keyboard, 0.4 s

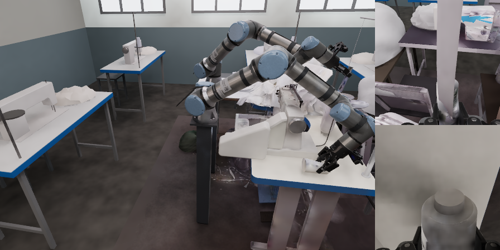R 623 761 933, -52 85 11, -21 0 -98, 59. L 890 411 1313, 82 57 -1, -1 -1 -100, 26. Camera 812, -1 48 88, 100 2 0

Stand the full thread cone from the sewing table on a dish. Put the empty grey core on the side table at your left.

R> d2 r14 w1 k1 l1 x40 L> a11 r5 w20 i2 e1 j4 x25
